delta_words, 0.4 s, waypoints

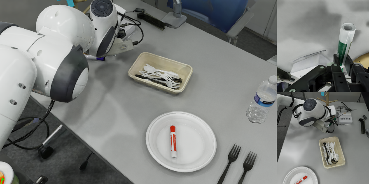R -116 798 981, -2 84 54, -97 13 -23, 17. Camera 841, 0 75 66, 100 0 0

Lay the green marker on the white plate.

R right 2 up 147 near 95 tipnear 2 tipleft 1 close 17
